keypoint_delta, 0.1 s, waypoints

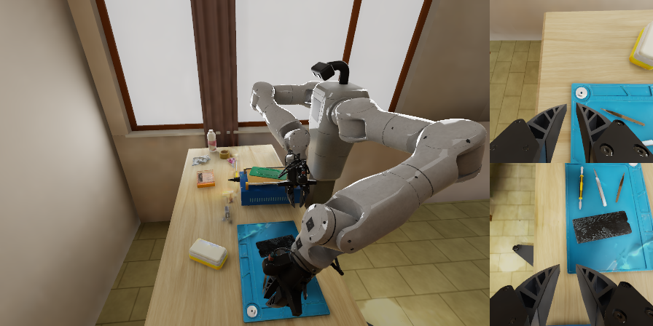R 201 560 658, 4 91 -42, -100 0 -9, 23. L 57 557 299, -45 89 -4, -9 0 100, 23. Camera 663, 0 49 87, 100 0 0

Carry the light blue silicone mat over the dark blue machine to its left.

R502499501504500499495500498 L501500500498499502499498493
